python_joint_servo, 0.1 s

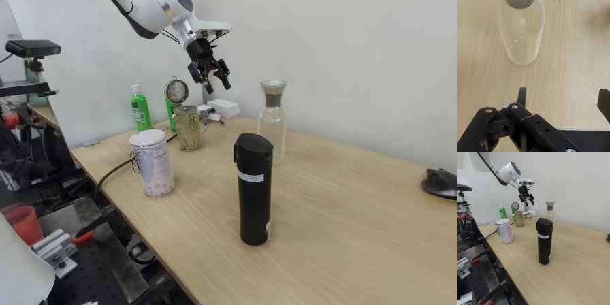R joints 34 32 -6 -89 -30 104 -59, 609 187 230, 4 -59 -81, -99 -12 4, 76. Camera 122 -401 396, 58 67 -46, 74 -67 -6
arm.servo_j([0.592, 0.564, -0.109, -1.557, -0.522, 1.808, -1.029])
arm.gripper.move(0.076)

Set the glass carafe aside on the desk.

arm.servo_j([0.672, 0.696, -0.198, -1.453, -0.785, 1.729, -1.003])
arm.gripper.move(0.083)
